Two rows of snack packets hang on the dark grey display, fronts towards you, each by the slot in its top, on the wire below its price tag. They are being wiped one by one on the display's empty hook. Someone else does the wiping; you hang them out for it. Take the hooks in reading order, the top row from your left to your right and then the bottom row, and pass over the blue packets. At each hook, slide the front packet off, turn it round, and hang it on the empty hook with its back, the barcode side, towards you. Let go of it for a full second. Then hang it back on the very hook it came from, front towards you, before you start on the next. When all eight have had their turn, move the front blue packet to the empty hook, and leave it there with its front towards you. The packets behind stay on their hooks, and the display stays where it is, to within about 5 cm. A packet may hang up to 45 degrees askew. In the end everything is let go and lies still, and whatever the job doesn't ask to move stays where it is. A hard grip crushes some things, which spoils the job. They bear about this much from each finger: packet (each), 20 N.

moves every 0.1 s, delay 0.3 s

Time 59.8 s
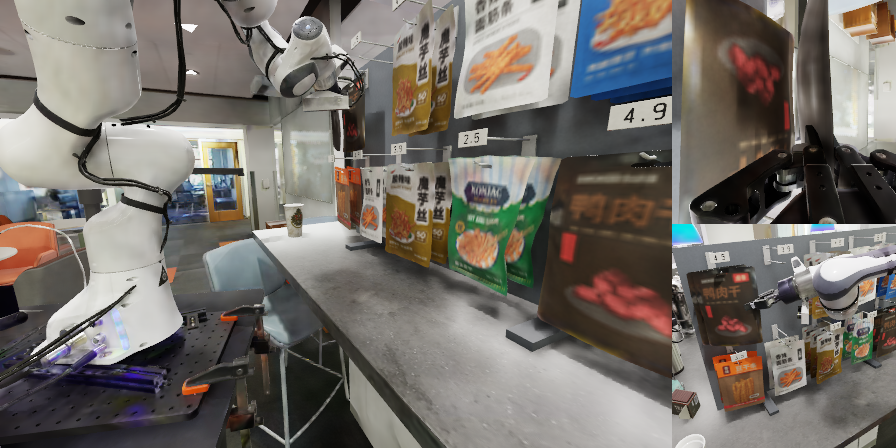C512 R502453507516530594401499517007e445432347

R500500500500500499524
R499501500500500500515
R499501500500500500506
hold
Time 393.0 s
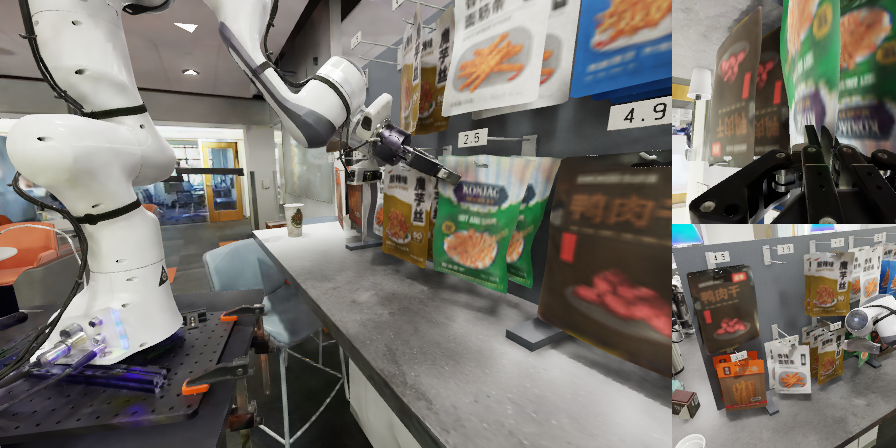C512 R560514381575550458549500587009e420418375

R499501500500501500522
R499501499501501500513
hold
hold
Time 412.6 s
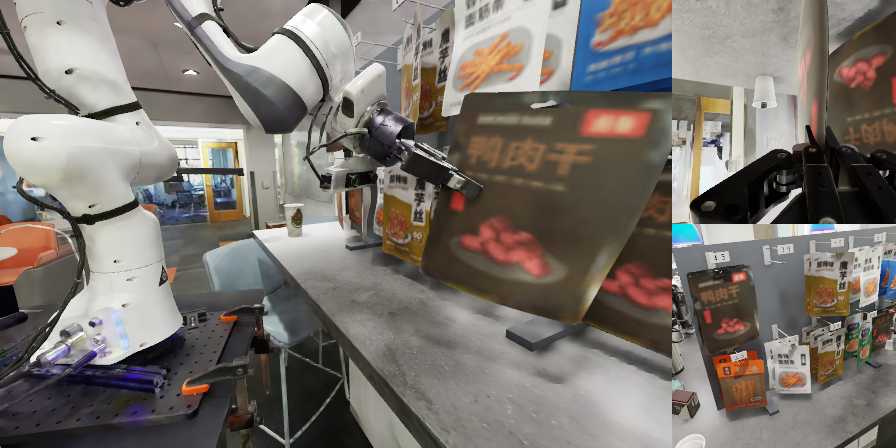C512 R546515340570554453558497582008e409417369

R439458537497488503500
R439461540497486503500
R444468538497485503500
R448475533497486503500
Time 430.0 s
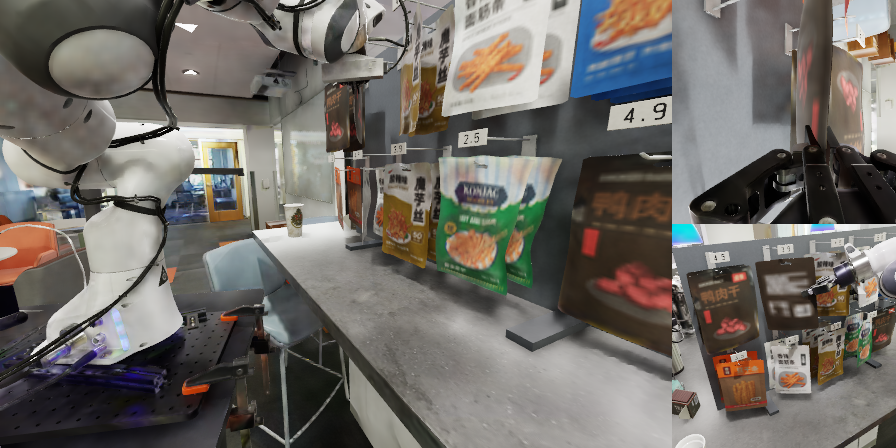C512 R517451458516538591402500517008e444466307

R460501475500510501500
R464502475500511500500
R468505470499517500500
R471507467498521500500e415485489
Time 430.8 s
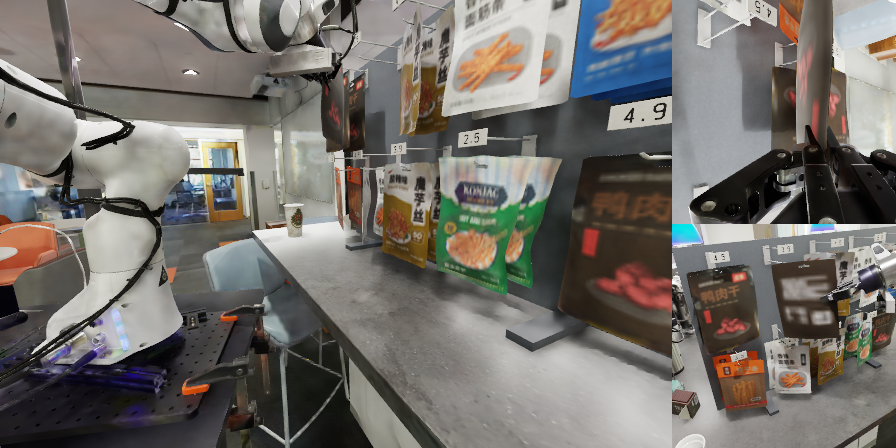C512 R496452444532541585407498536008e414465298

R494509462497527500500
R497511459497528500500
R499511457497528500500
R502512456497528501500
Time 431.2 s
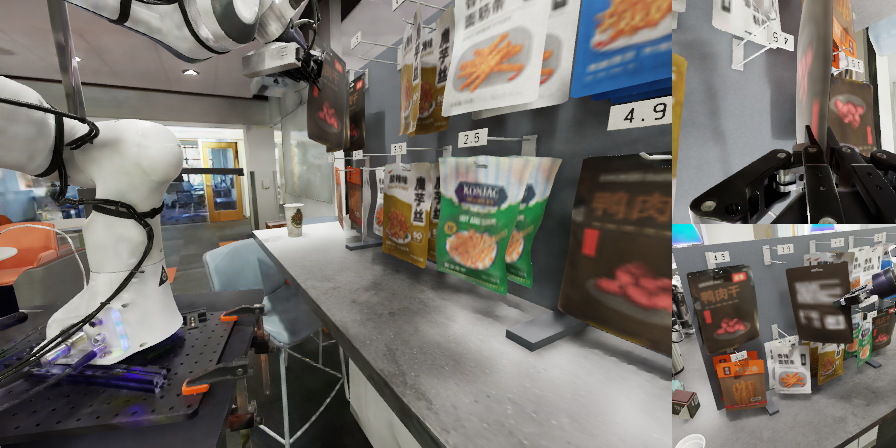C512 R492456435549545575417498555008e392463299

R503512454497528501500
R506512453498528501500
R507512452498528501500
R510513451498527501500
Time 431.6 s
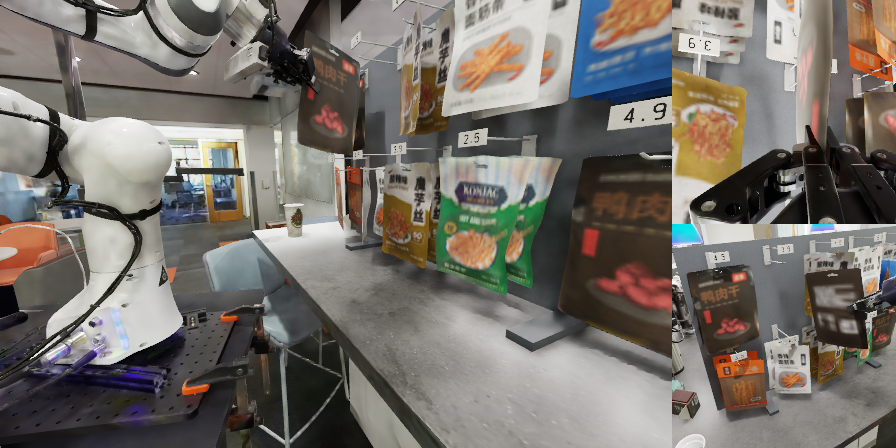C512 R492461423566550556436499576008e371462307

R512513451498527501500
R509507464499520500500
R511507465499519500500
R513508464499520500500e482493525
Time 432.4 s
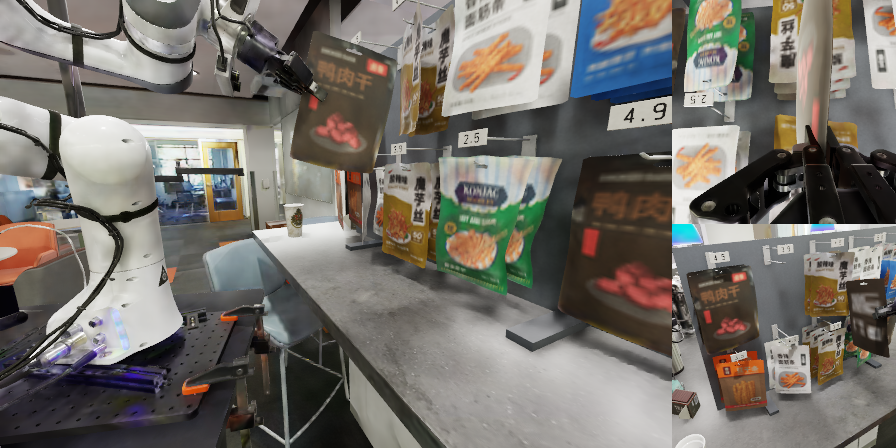C512 R497471400580555522475498597008e349462323

R522512465498518501500
R525512465498518500500
R526511468499517500500
R529512468499517499500e513458539
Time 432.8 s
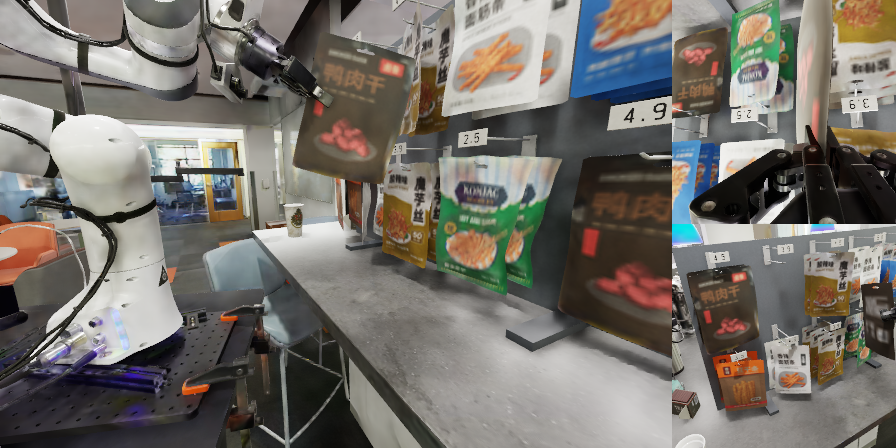C512 R500476391582557507493498600008e345459331

R531513468499517499500e519454540
R533513467499517499500
R528506477499511499500
R530506477499511499500
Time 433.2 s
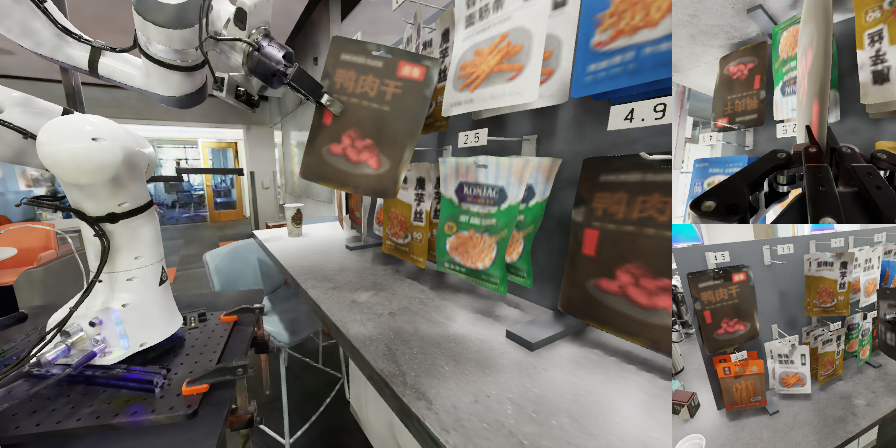C512 R505482380580559491511499599008e345451342

R532507475499511499500
R535510471499513498500
R531507478499509498500
R534509478499509498500
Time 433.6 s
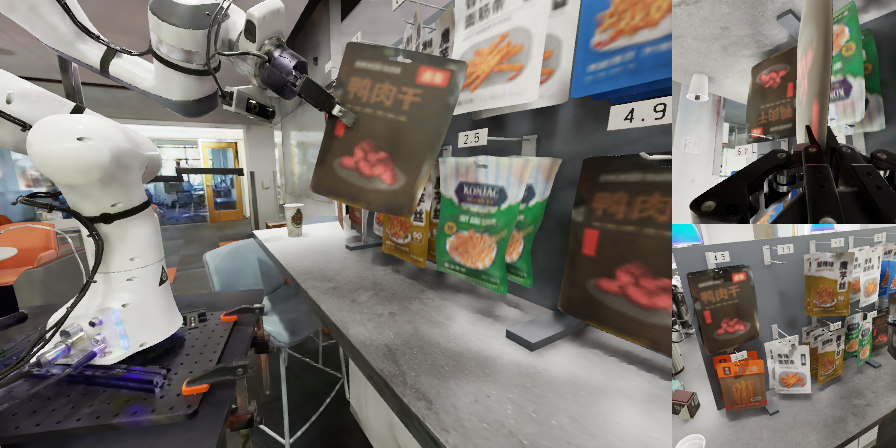C512 R511489370577560479527499596008e350440353

R536511477499509498500
R539513473498510498500
R533509481499507498500
R535511481499506498500
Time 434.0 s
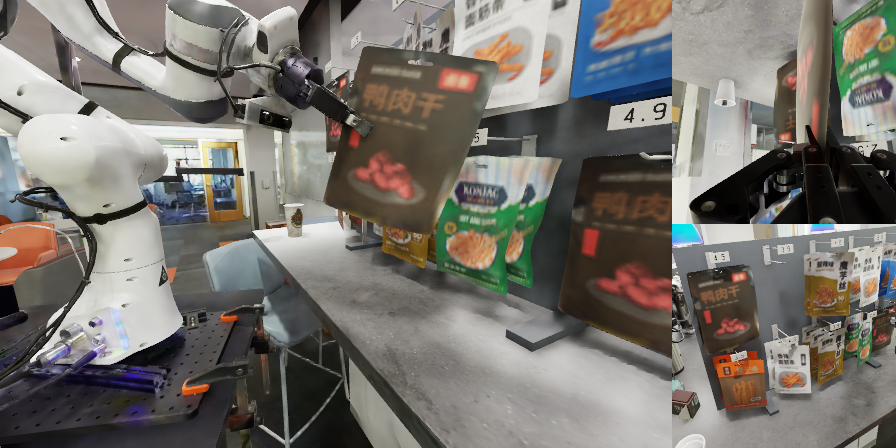C512 R516493362574560470538499593008e358432361

R537512480499506498500e557475510
R539514478499506497500
R541517476499506497500
R544519475498506497500
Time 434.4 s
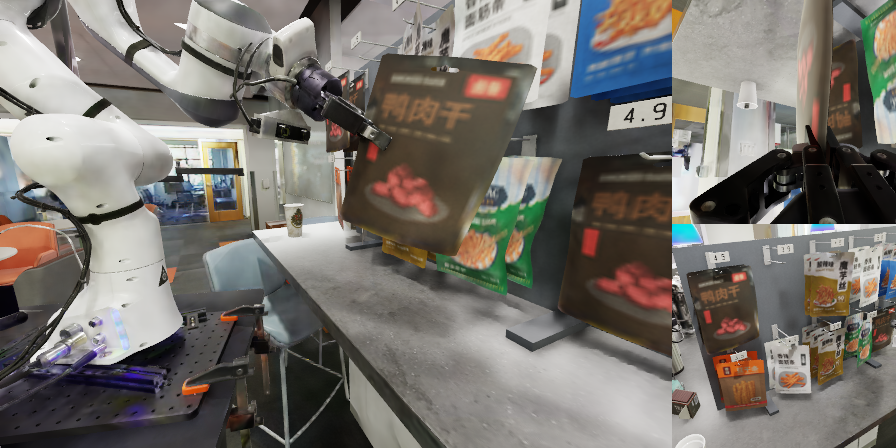C512 R523500353571559461548500587008e371424368

R545521474498506496500
R537513482498504497500
R538514482498503496500
R539515481497502496500
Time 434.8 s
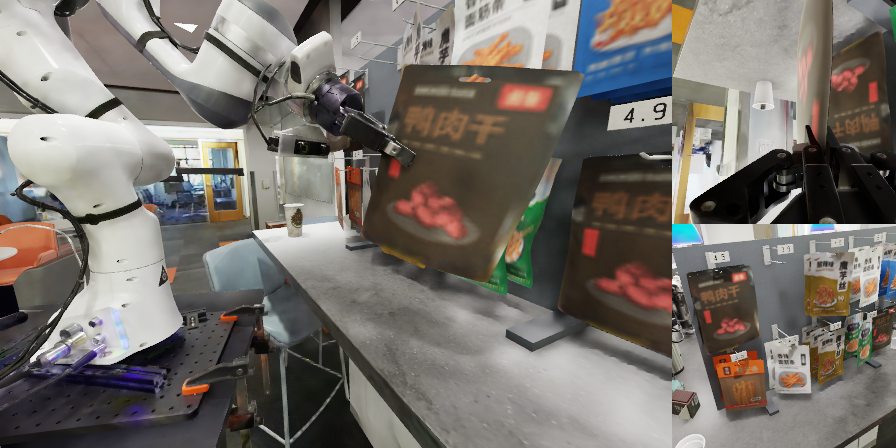C512 R529506346569557455555500584008e384420369

R542517477496503495500
R536514481497502496500
R538517481496501495500
R540518480496500494500
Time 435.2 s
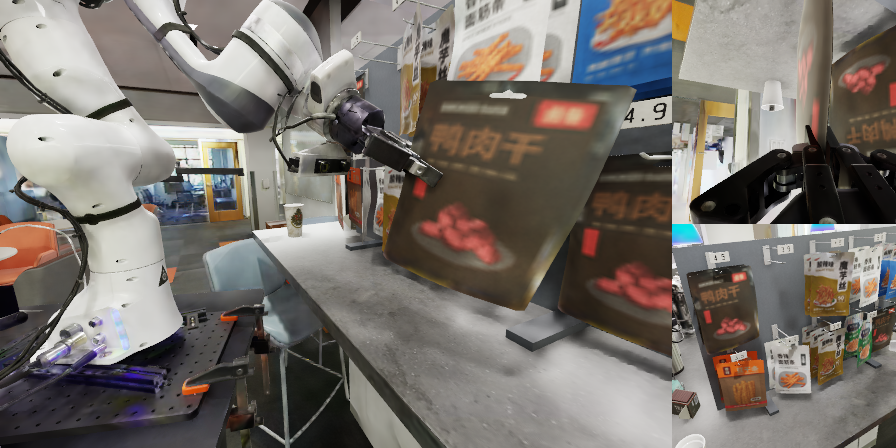C512 R536513340567555451559500581008e398417369

R542521477495499493500
R537517482496499495500
R539519484496497494500
R541521486495496493500
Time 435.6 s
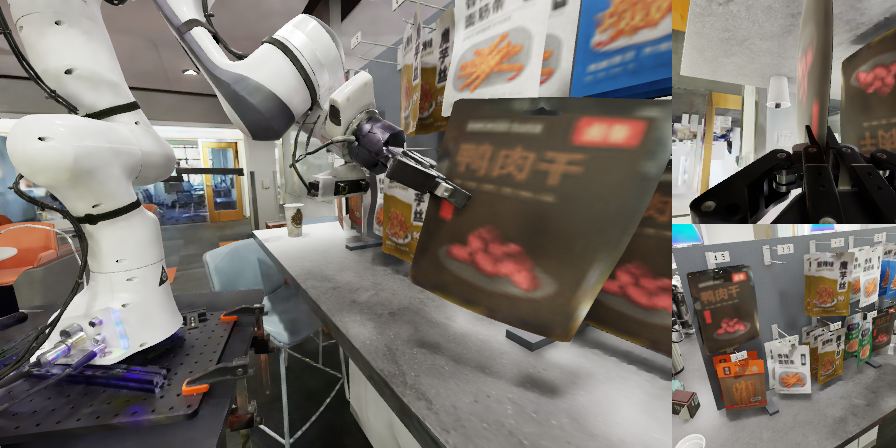C512 R543519334568551447561500579008e411417368

R543522485495494492500
R537517489496495494500
R537513495496495495500
R537507499497495495500
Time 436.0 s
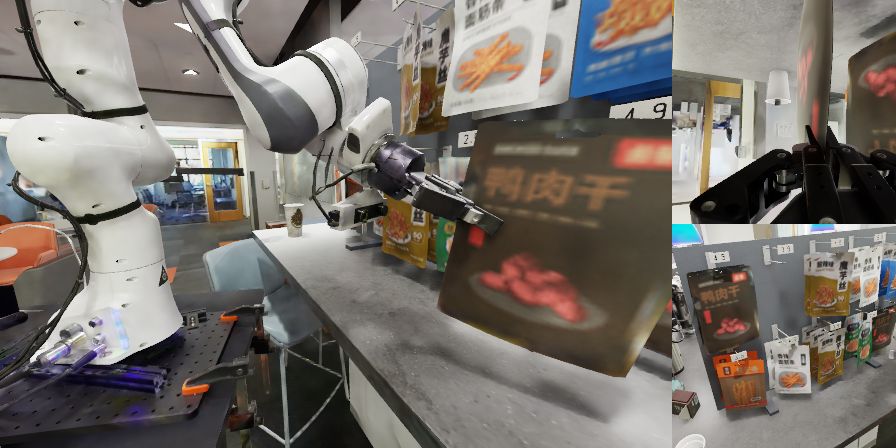C512 R552528328571545446560500580008e425419367

R536503503497495495500
R532500505497495495500
R529497508497496496500
R526495509498496497500
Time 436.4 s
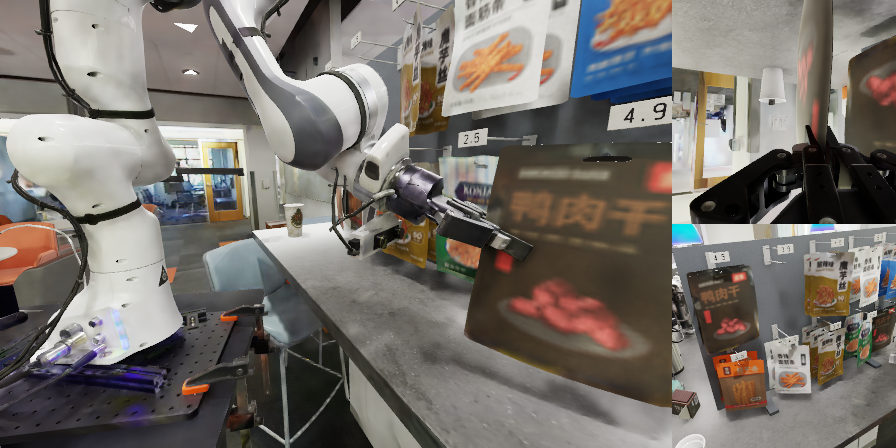C512 R557533326573542447559500581008e433422367

R525493510498496497500
R524492510499497497500
R523492509499497498500
R522493509499498498500
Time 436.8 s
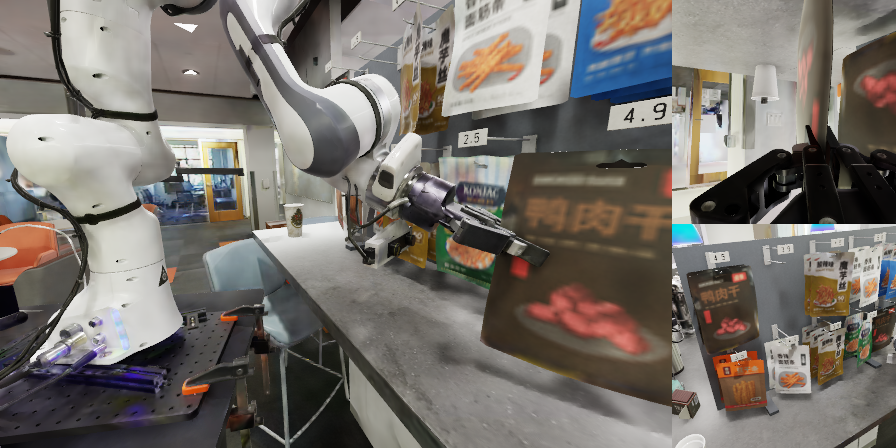C512 R563535327575540447557500582008e438424367

R520494509
R517494508
R514494507
R512494505
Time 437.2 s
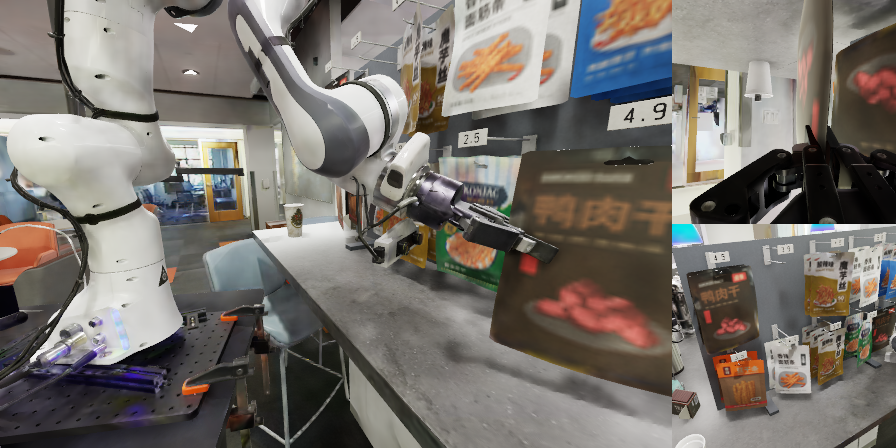C512 R566534328576539448557500582008e440425367

R511493505
R511493505
R511493505
R510494504
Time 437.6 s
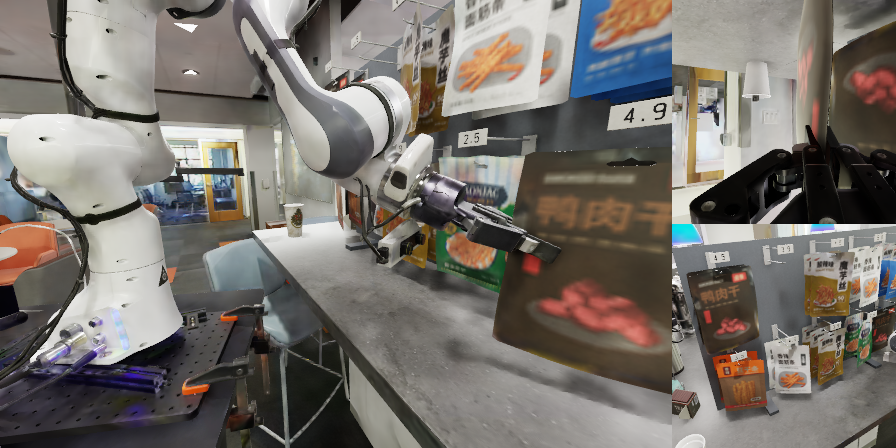C512 R567534328576539448557499582008e441425367

R506497502
R503499500
hold
R499500498
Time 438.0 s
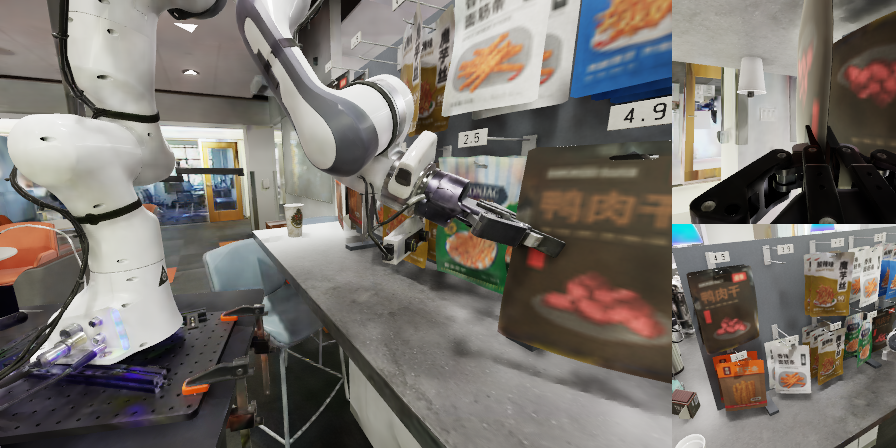C512 R569533330577538449556499583008e441426367

R499500498
hold
hold
hold
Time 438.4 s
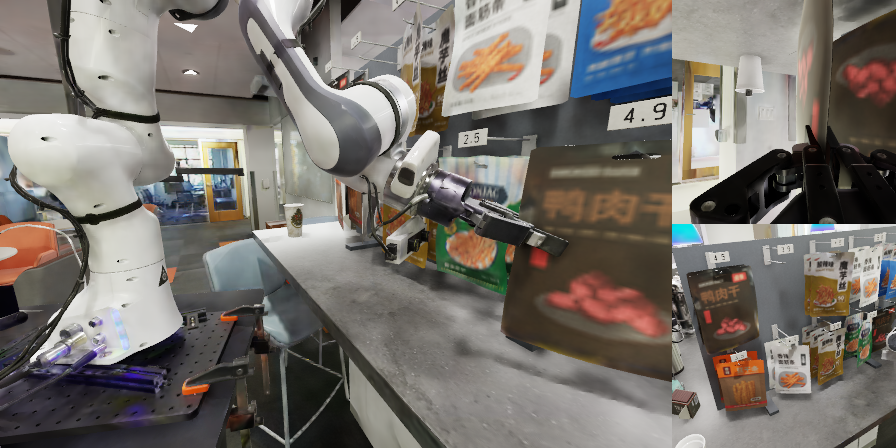C512 R570533329577538448556500583008e442426367

hold
R502500502
R505501503
R509501505
R512501505
R513502506
R514502505
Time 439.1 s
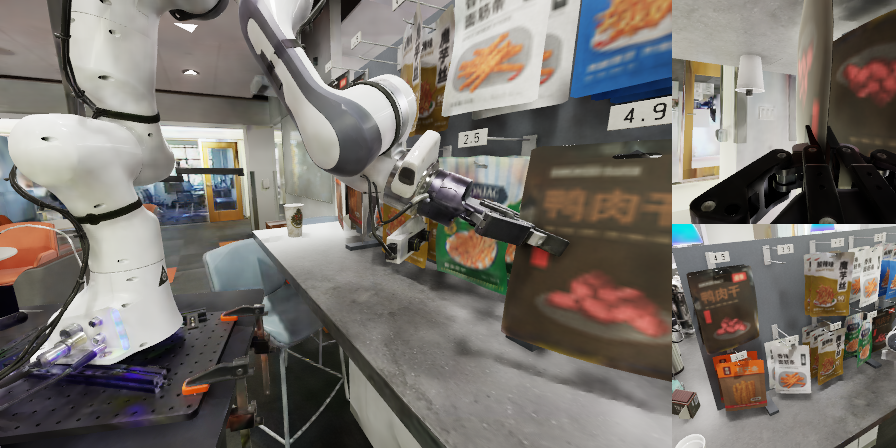C512 R570533330577538448556500583008e442426368

R510503504
R510504504
R509504504
R509504504
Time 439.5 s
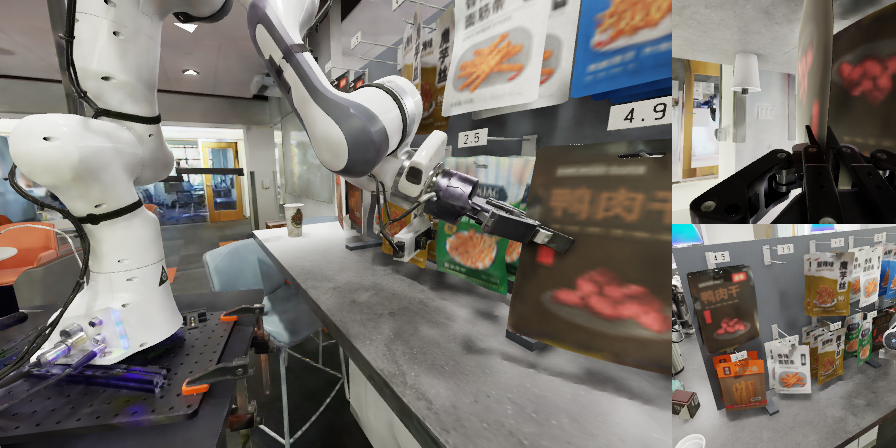C512 R573532331577537448556500583008e444427368

R509505505
R509507505e508505493
R507506504e506504492
R505505501
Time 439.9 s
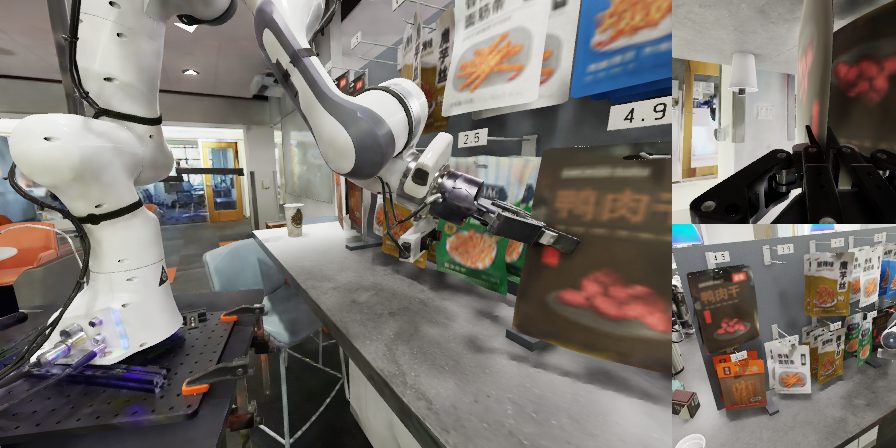C512 R576533332577537448556500583008e446428368

R503502497
R502500497
R502500498
R501500498
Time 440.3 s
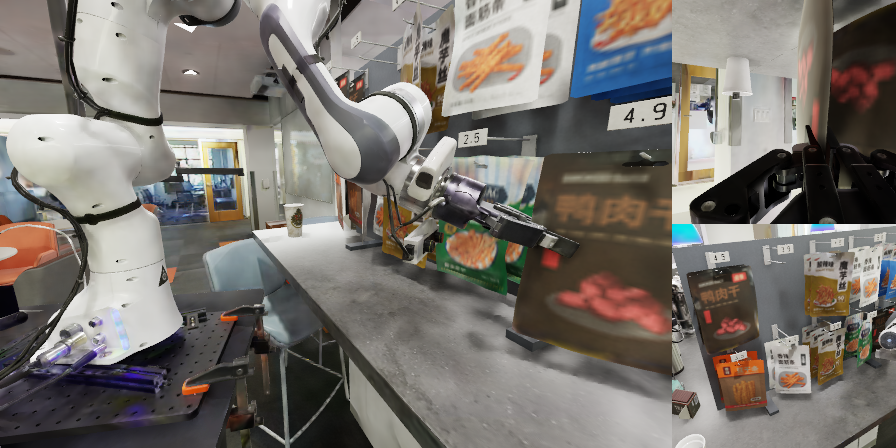C512 R577535334577538449555500583008e447429367

R501500498
hold
hold
hold
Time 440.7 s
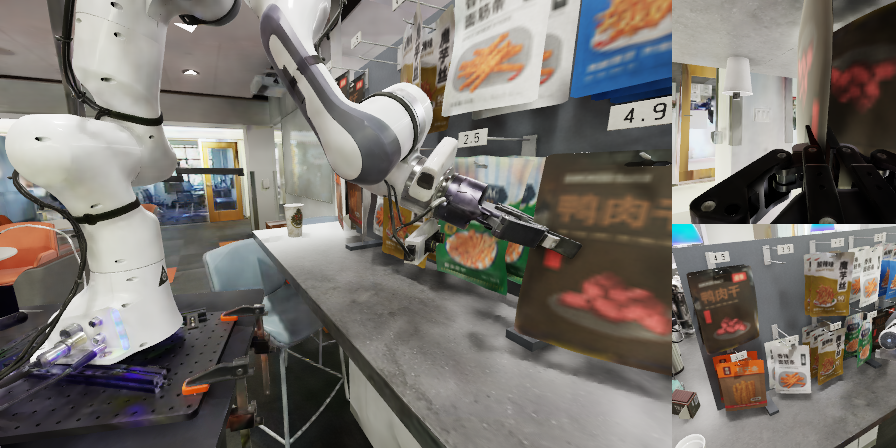C512 R577535333577538449556500583008e448429367

hold
hold
R500500500500500500526
R500500500500500500526
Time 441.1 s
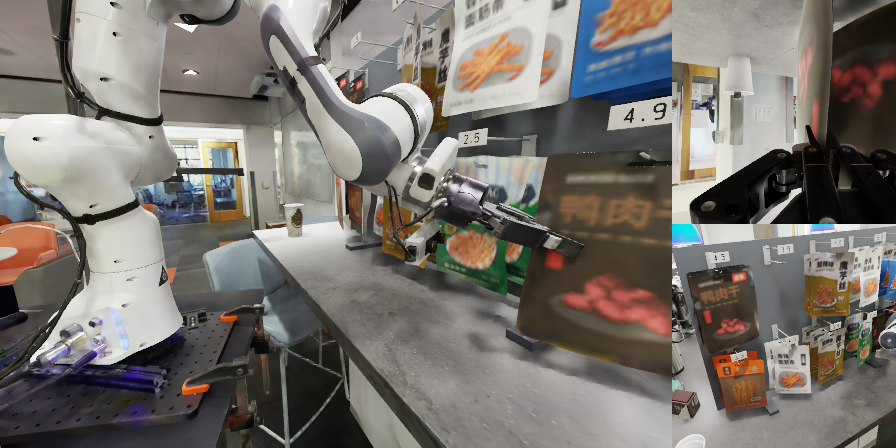C512 R577535333577538448556500583008e448429366

R500500500500500500524
R499501500500499500514
R499501500500499500505
hold
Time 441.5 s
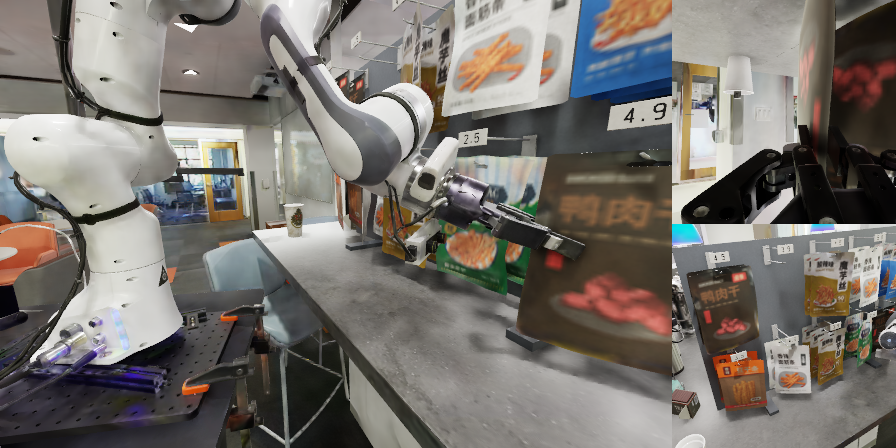C512 R578535333577538448556500583029e448429366

hold
hold
hold
hold
hold
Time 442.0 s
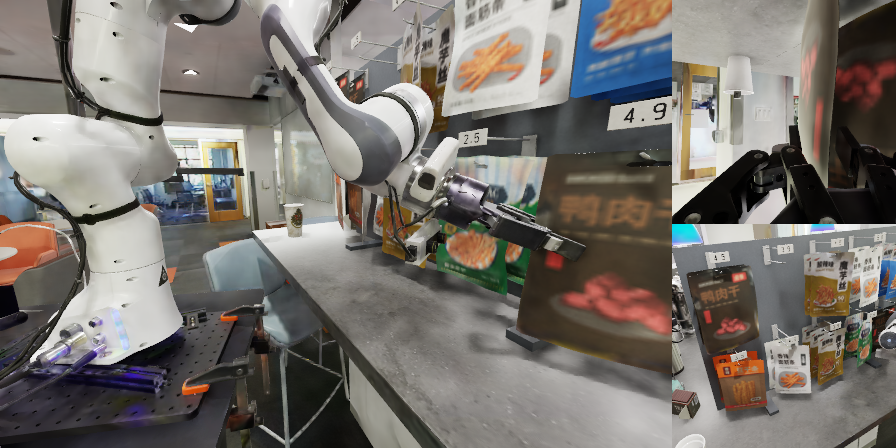C512 R578535333577538448556500583034e448429366

hold
R499492502502500501500
R498484502502501502500
R498468503504501504500
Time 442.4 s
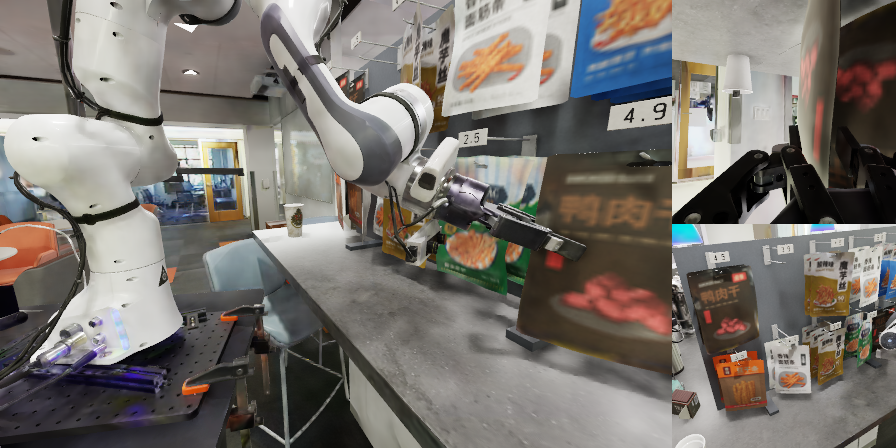C512 R578535333577538449555501583034e448429366

R497454503504501506500
R497445504504500507500
R496442504504499507500
R496449506504499506500
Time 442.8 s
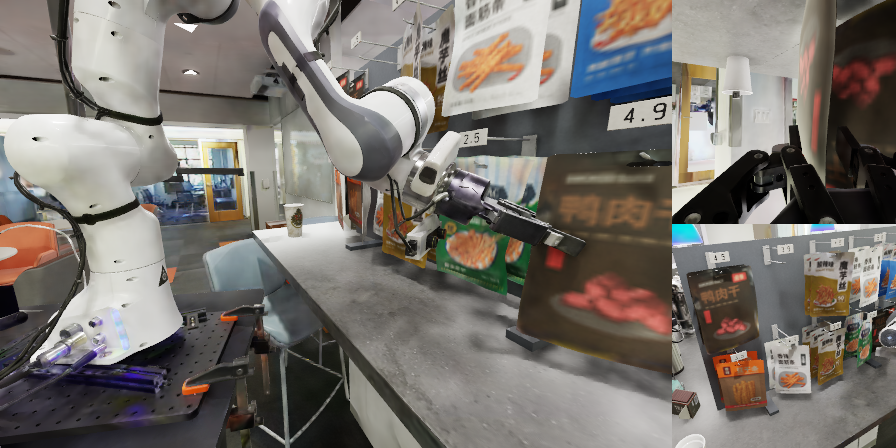C512 R578532333576540449556500583034e446428366

R498457508504498506500
R501470510503498505500
R504479512502497504500
R507488514501496502500
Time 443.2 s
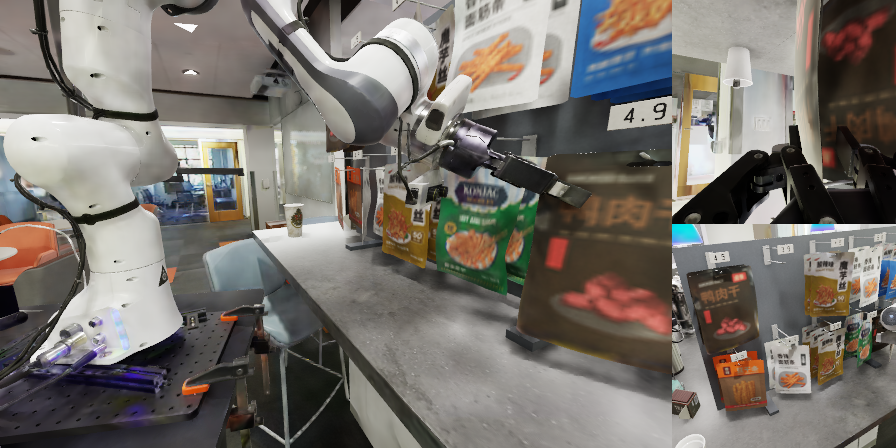C512 R578517334574546451556500583034e438424366

R509492515501496502500
R509491515501497501500
R510489514501497501500
R506483509
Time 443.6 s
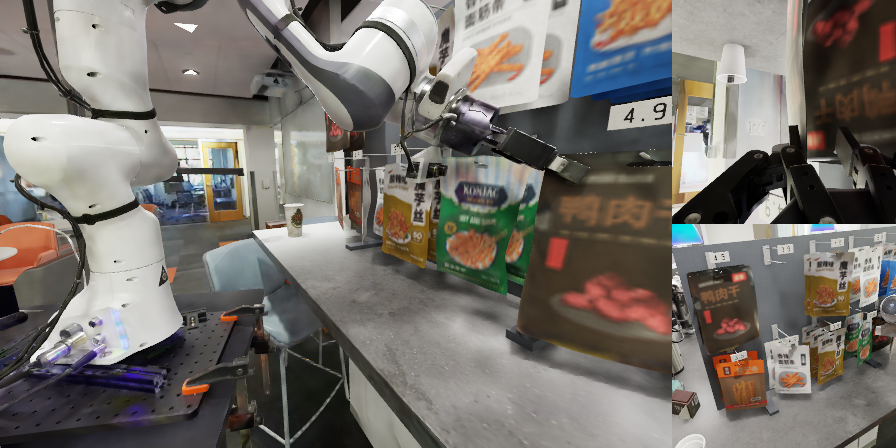C512 R579511337574549454553500585034e435423366

R502477504
R496471500
R491466497
R484464496
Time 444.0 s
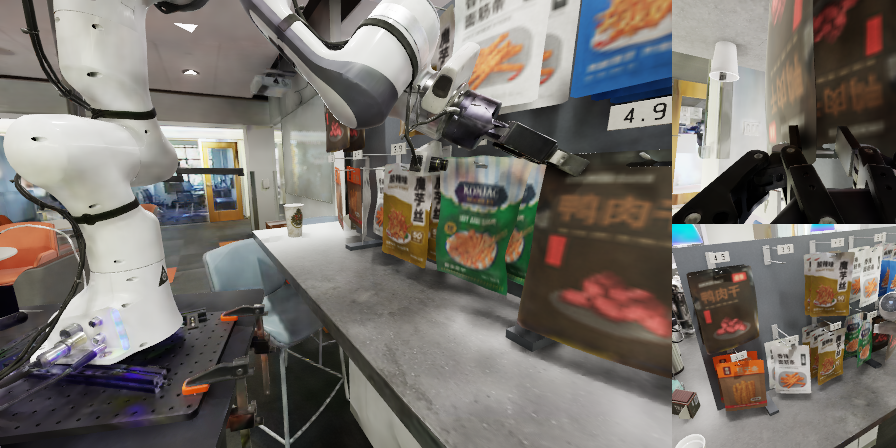C512 R580508339574550455552500585034e435422367

R476464497
R463476501500499500500
R452486505
R445499506
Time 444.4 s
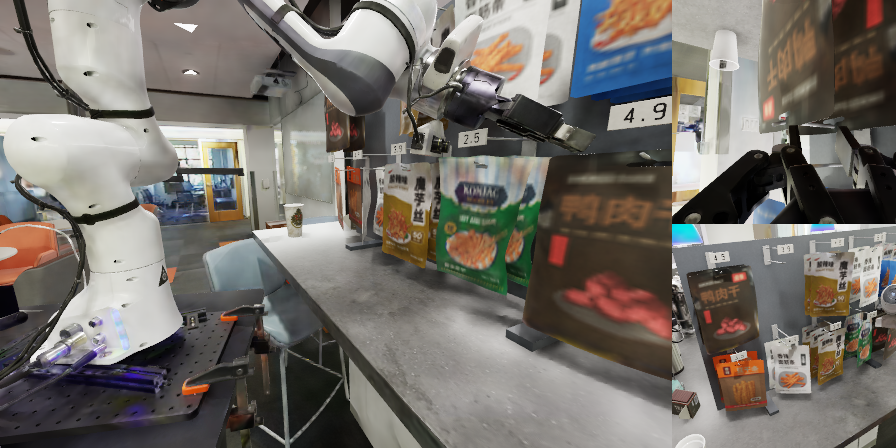C512 R580501338575549455552500586034e431421367

R441506504500499500500
R449507502
R460481501501501498500
R471454501
